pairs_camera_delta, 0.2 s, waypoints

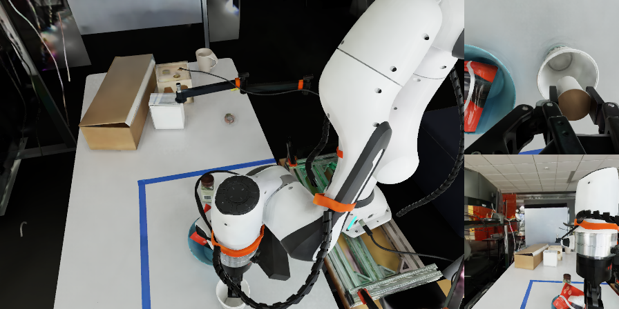R 5 293 736, -1 68 74, -2 73 -68, 34. Camera 919, 0 -67 -74

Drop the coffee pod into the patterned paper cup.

position x=-3 y=+15 z=-6 rotation rx=+0.6 ry=+0.7 rz=+0.3 grip=-34
